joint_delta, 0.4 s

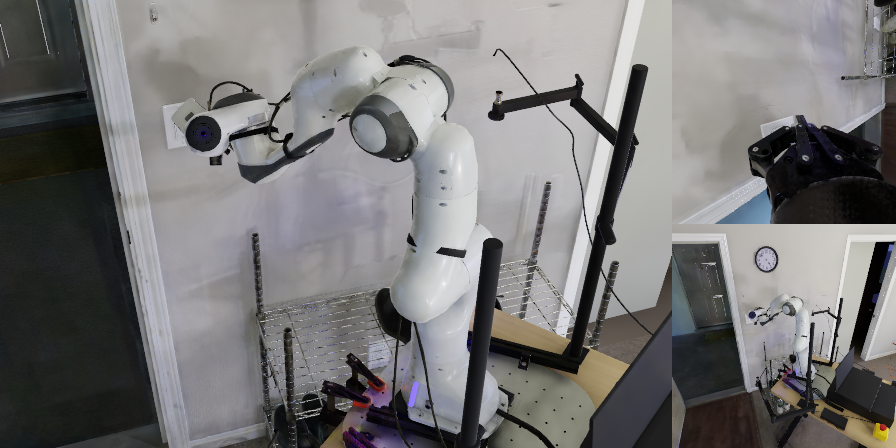R joints -5 4 3 -120 -78 140 18, 669 -124 367, 54 -65 -54, -33 43 -84, 0. Camera -508 1083 1397, 45 -65 -61, -82 -57 0

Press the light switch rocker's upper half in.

R501606496589320514614500
